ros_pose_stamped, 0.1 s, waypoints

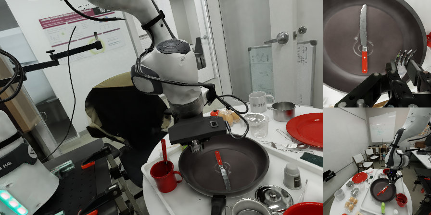R 464 -48 165, 11 23 -97, -88 47 2, 24. Camera 240 -477 510, 31 89 -35, 87 -41 -28
pose: {position: {x: 0.4636, y: -0.0482, z: 0.1646}, orientation: {x: -0.508, y: 0.852, z: 0.073, w: 0.107}}
gripper: {position: 0.0236}

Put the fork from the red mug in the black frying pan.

pose: {position: {x: 0.4752, y: -0.0549, z: 0.1129}, orientation: {x: -0.501, y: 0.857, z: 0.061, w: 0.104}}
gripper: {position: 0.0000}
